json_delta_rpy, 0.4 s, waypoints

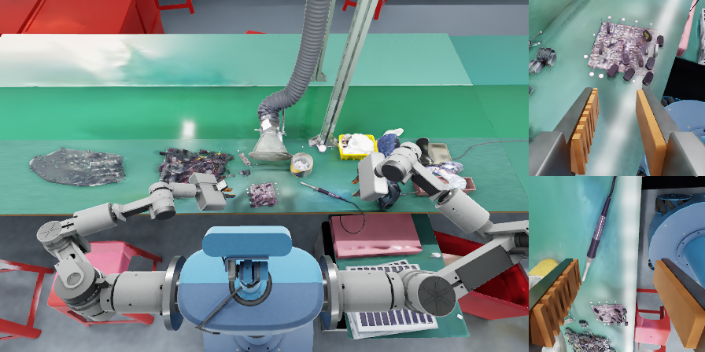R 374 -350 178, 15 22 -96, -99 5 -14, 41. L 397 98 101, 30 -67 -68, -91 -41 0, 21. Camera -132 -26 1128, 51 0 -86, 0 -100 0

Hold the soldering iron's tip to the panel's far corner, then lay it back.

{"right": {"position": {"x": 55.8, "y": 52.1, "z": -80.7}, "rotation": {"roll": 6.8, "pitch": 6.2, "yaw": -16.3}, "grip": 0.59}, "left": {"position": {"x": -8.6, "y": 13.3, "z": 6.9}, "rotation": {"roll": -0.2, "pitch": -0.4, "yaw": 0.3}}}
